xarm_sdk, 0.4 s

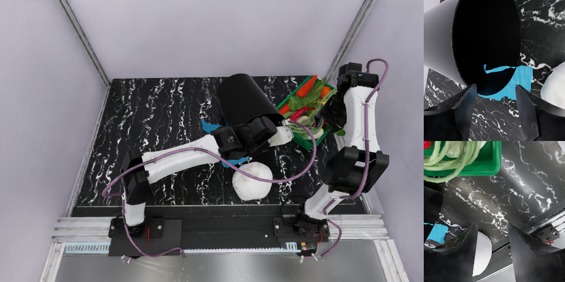R 300 -385 221, 19 -17 -97, -69 -73 -1, 39. L 260 -129 231, 63 -49 -61, -78 -33 -53, 52. Camera -183 8 936, 52 1 -86, 0 -100 -2
right.set_servo_cartesian([300.1, -384.7, 220.7, -179.6, -14.6, -43.5])
right.set_gripper_position(386)
left.set_servo_cartesian([260.4, -128.7, 231.3, -138.7, -35.8, -94.0])
left.set_gripper_position(510)

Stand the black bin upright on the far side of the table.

right.set_servo_cartesian([300.5, -384.8, 220.7, -179.5, -14.7, -43.5])
right.set_gripper_position(387)
left.set_servo_cartesian([282.2, -164.7, 251.5, -116.1, -24.8, -114.3])
left.set_gripper_position(509)
